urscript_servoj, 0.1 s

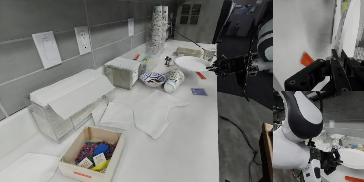R joints -7 7 -41 -147 127 133 -64, 435 -348 87, 88 -17 -44, 44 -6 90, 10. Camera 390 501 398, 45 -71 -54, -84 -54 1
servoj([-0.1250, 0.1156, -0.7237, -2.5732, 2.2227, 2.3195, -1.1130])
rq_move(226)

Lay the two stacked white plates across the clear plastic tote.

servoj([-0.1148, -0.0954, -0.7207, -2.5761, 2.1211, 2.3767, -1.0491])
rq_move(254)
